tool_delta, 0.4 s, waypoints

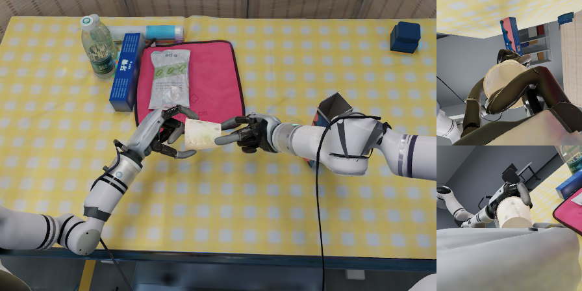R -14 711 378, -100 1 2, 2 67 74, 73, tips -17 84 133, -25 145 137, -30 87 92, -42 91 72, -59 88 68. L -75 723 384, 99 12 -2, 5 -23 97, 66, tips 8 82 130, 24 137 140, 32 81 94, 39 80 74, 53 87 60. Camera 869, -2 90 44, 100 3 0

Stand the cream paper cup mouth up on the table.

R478483458485499502497t500500500i500500500 L508503513505525500499
